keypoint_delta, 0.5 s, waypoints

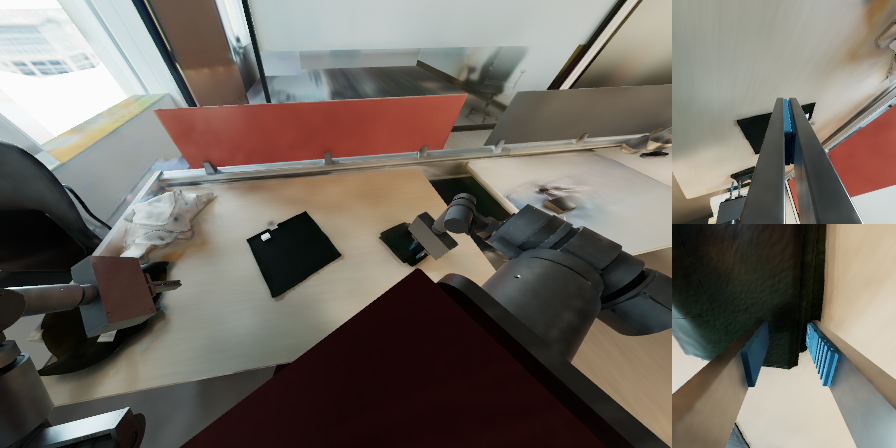R 317 638 394, -6 99 12, 49 14 -86, 34. L -438 495 198, 12 88 46, -55 -33 77, 0. Base. Head -34 50. Camera 694, 0 77 64, 100 0 0

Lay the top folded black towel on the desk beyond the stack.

R500508500502501496498499504 L500501500501500499500500499 B500500501 E501500
